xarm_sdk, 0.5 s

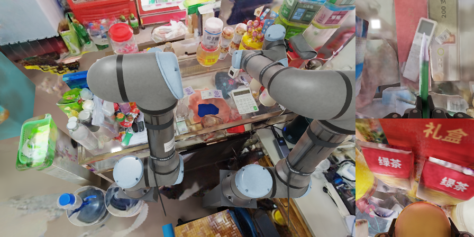R 623 -396 176, 22 -27 -94, -78 -63 0, 62. L 506 189 49, 0 0 -100, 29 -96 0, 10. Camera -147 47 994, 46 2 -89, 7 -100 1
right.set_servo_cartesian([622.8, -395.5, 175.8, -180.0, -20.2, -51.2])
right.set_gripper_position(601)
left.set_servo_cartesian([505.9, 188.6, 49.0, -179.8, 0.1, 16.9])
left.set_gripper_position(97)

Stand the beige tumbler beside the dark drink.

right.set_gripper_position(215)
left.set_servo_cartesian([526.6, 198.5, 14.2, -179.8, 0.1, 19.0])
left.set_gripper_position(5)
